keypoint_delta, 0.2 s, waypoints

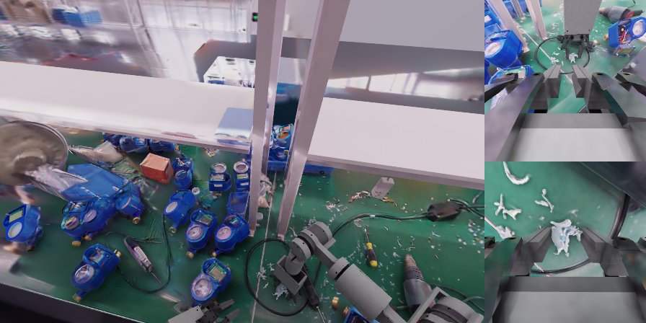R 156 937 269, 0 100 0, 68 0 -73, 46. L -27 778 172, 60 64 47, 62 -1 -78, 17. Base. Camera 954, 0 71 71, 100 -1 0

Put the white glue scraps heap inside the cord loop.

R500503500490500511509500491 L500500500503500496497500503
